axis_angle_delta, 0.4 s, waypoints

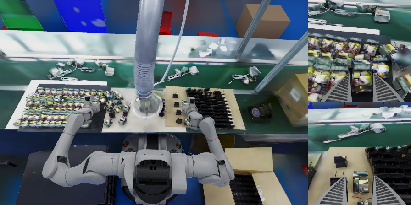R 560 -245 85, 77 0 -64, 0 -100 0, 54. L 562 447 47, 70 12 -70, 16 -99 0, 43. Camera -191 9 1245, 54 -1 -84, 1 -100 2

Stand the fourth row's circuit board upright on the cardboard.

right position: 0.0 0.0 0.0; gripper: 5.4
left position: -0.4 -0.4 2.3; rotation: -0.17 0.44 -0.88 0.3; gripper: 3.8
